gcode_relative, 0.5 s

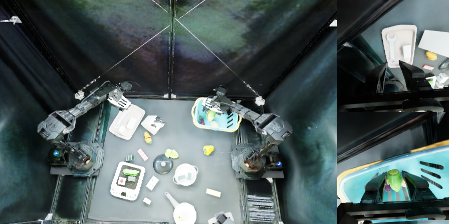R 291 -270 70, 19 -6 -98, -38 -93 -1, 42. L 271 282 127, 0 0 -100, -48 -88 0, 32. Camera -242 4 1248, 41 0 -91, 1 -100 1

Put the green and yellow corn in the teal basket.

T1 G91 G1 X-0.8 Y-0.8 Z-15.9 A0.0 B0.0 C0.0 S35.5
T2 G91 G1 X0.0 Y0.0 Z0.0 A0.0 B0.0 C0.0 S31.7
